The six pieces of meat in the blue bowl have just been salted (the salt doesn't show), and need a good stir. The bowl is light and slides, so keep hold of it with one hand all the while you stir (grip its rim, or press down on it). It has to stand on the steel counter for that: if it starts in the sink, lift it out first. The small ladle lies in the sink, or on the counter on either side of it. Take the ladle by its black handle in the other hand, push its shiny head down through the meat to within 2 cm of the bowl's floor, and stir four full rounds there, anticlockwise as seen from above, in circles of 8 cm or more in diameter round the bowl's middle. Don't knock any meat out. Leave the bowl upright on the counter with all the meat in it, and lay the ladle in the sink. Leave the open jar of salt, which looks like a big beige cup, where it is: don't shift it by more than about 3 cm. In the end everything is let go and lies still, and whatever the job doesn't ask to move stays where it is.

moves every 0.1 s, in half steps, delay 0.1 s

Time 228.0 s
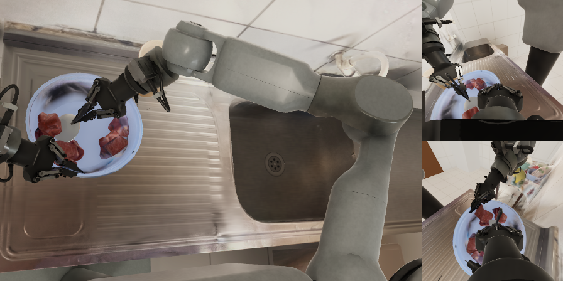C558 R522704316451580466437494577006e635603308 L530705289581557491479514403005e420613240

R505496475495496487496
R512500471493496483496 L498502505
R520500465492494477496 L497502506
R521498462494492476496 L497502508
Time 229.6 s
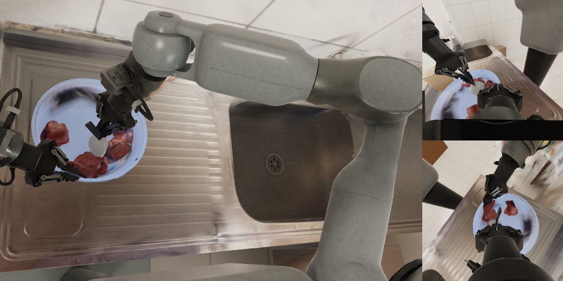C558 R536701309490595471435517575006e623588308 L531704287582557489477514404005e420613240

R535502520509502500496 L491502518
R530500523507502501496 L493502513
R527498529509502504496 L497500506
R523500535511502508496
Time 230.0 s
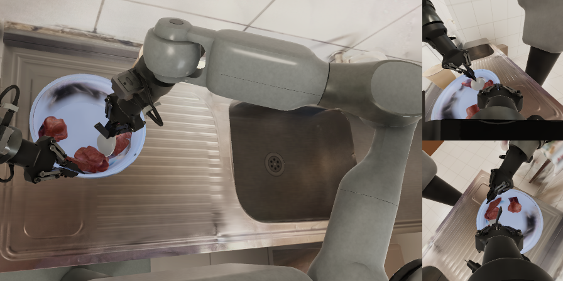C558 R540701311489596476435511575006e628587307 L530705289581557491479514403005e420613240

R525500534512504510496
R523500531511504508496
R521500532510502511496
R517502536509500513496
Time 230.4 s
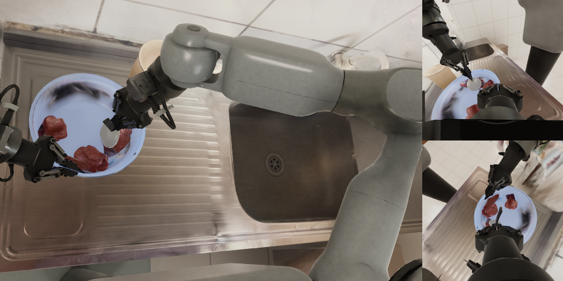C558 R542701316481597483434500575006e635587305 L530705289581558491479514403005e420613240

R517504541508502516496e546504485
R517504532506504511496
R515504528506502511496
R503502535507500517496
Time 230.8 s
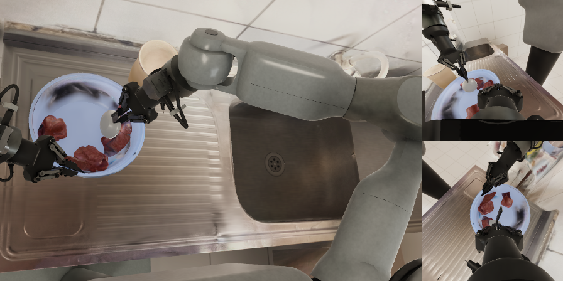C558 R542701321471595487434490574006e642588303 L530705289581558491479514403005e420613240

R503506537506500520496
R509508529505502513496
R505508527503502514496
R493508526500498518496
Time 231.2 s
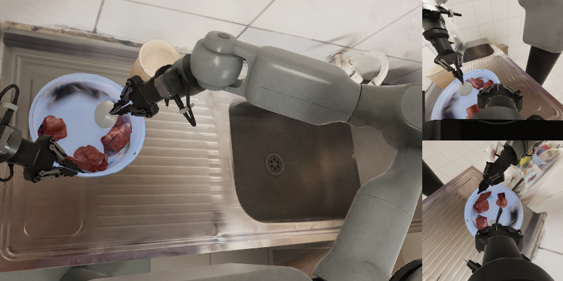C558 R540702325459591489434479572006e647592302 L530705289581558491479514403005e420613240

R494510531501500520496
R500508525502502512496
R498510517498502510496
R486508516498498513496
